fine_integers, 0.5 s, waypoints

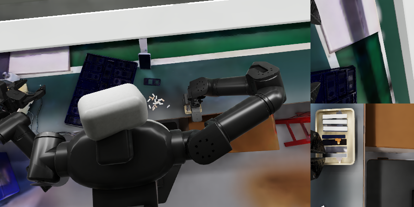R 226 -311 31, 0 0 -100, -1 100 0, 5. L 376 446 249, 74 -31 -60, -38 -92 1, 92. Camera 15 -100 1197, 20 -2 -98, -11 -99 0
22627,-31053,3101,-211,31372,57,531,37609,44602,24872,26133,-5124,13008,9240

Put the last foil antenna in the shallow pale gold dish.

22660,-31050,4291,-176,31384,78,2998,37609,44602,24872,26133,-5124,13008,9240
